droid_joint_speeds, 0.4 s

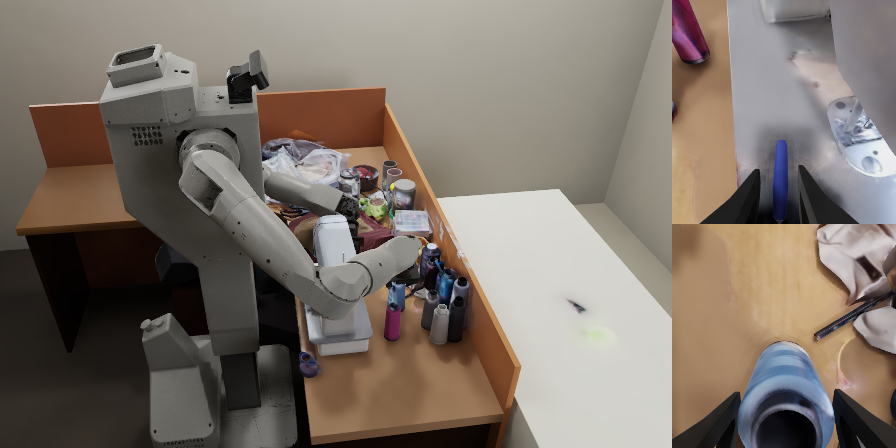R joints -60 -48 88 95 -20 -35 47, 535 -118 99, 1 36 -93, 100 -1 1, 57. L joints 5 35 -32 -97 6 2 70, 399 29 85, -19 -87 -46, -98 22 -1, 23. Camera 115 -1531 1334, 13 82 -56, 99 -15 0

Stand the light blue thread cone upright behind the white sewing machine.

[0.00, 0.00, 0.00, 0.00, 0.00, 0.00, -0.01, 0.49, -0.01, 0.00, 0.01, -0.01, 0.00, 0.02, 0.00, 0.74]
